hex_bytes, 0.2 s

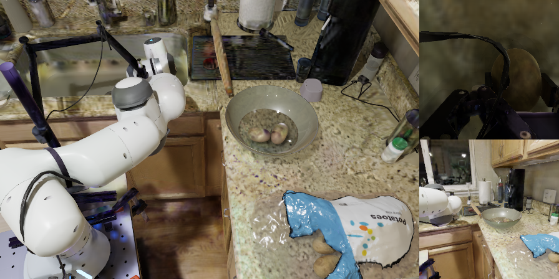R -160 1058 964, 16 98 -12, 26 8 96, 56. Camera 863, 0 80 60, 100 0 0

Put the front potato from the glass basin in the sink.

80A81C7EE7D8814802BF1
